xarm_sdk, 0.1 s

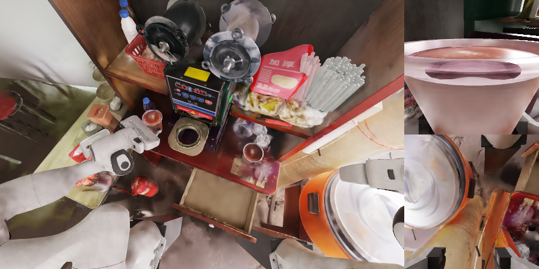R 277 -391 511, 17 -14 -98, 1 99 -14, 45. L 488 358 276, 71 -59 -39, -62 -78 4, 65. Camera 138 82 991, 42 4 -91, 11 -99 0
right.set_servo_cartesian([276.6, -390.9, 511.1, -172.1, 10.0, -179.2])
right.set_gripper_position(487)
left.set_servo_cartesian([488.1, 358.4, 276.0, 174.0, -66.6, -33.0])
left.set_gripper_position(710)

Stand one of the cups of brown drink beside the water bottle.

right.set_servo_cartesian([276.6, -390.9, 511.1, -172.1, 9.9, -179.1])
right.set_gripper_position(497)
left.set_servo_cartesian([502.7, 375.0, 251.4, 181.4, -70.3, -37.0])
left.set_gripper_position(693)
